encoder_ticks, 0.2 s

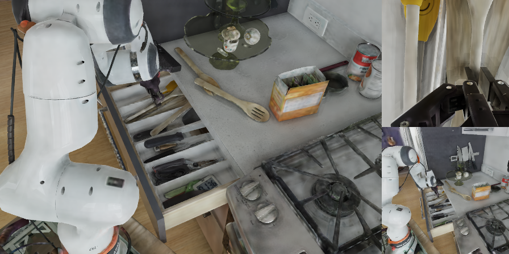R joints 35 26 -4 -126 -14 158 -119, 502 292 -99, 15 -5 -99, -29 -96 0, 11. Camera -99 -367 762, 51 42 -75, 65 -76 1
2442,2345,2007,619,1884,3849,692,11

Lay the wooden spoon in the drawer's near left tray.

2442,2345,2007,619,1884,3849,692,24
